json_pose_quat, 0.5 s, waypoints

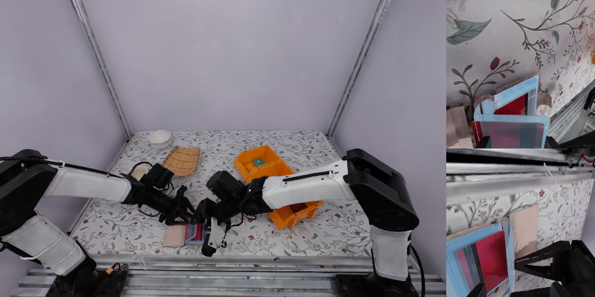R 151 96 84, 0 70 -72, 1 72 70, 52. L 193 137 48, -2 -69 -73, 6 -73 68, 43. Camera -169 8 666, 77 2 -64, 2 -100 -1
{"right": {"position": [0.151, 0.096, 0.084], "rotation": [0.003, -0.002, -0.926, -0.377], "gripper": 0.052}, "left": {"position": [0.193, 0.137, 0.048], "rotation": [0.368, 0.929, 0.022, -0.020], "gripper": 0.043}}

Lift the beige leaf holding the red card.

{"right": {"position": [0.151, 0.109, 0.073], "rotation": [0.002, -0.001, -0.926, -0.378]}, "left": {"position": [0.195, 0.131, 0.062], "rotation": [0.391, 0.920, 0.007, -0.009], "gripper": 0.039}}
